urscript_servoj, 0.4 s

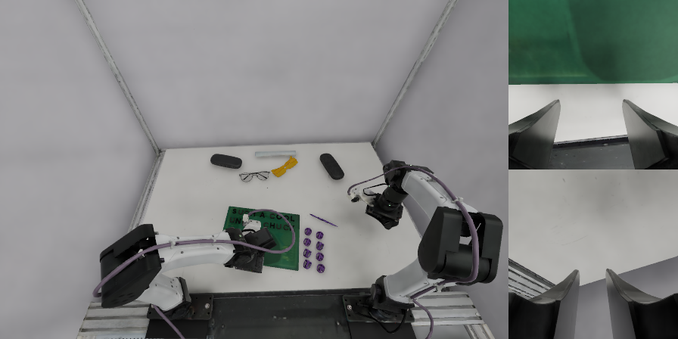R joints -12 91 66 -66 0 -74, 249 -394 100, 0 -1 -100, 88 -48 0, 30. L joints -63 84 42 -36 -16 -52, 127 105 27, 32 -2 -95, -16 -99 -3, 69. Camera -115 52 825, 64 3 -76, 1 -100 -3
servoj([-0.2038, 1.5869, 1.1524, -1.1449, 0.0058, -1.2841]) # right
rq_move(172) # right
servoj([-1.1080, 1.4679, 0.7273, -0.6294, -0.2826, -0.9086]) # left
rq_move(63) # left

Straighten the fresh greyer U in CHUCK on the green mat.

servoj([-1.0922, 1.4884, 0.7445, -0.5967, -0.2423, -0.9097]) # left
rq_move(59) # left
